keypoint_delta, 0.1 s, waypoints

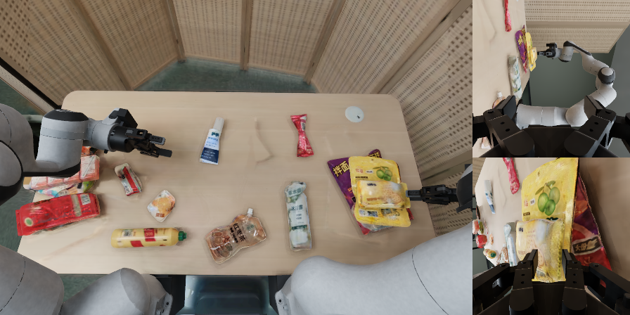R 570 796 190, -77 63 14, 62 78 -11, 32. L -202 696 309, 98 1 -20, 1 -100 0, 85. Camera 903, 1 93 37, 100 -1 0

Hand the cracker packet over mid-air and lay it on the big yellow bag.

R518466487501497504493492504 L500499499501501500500501501
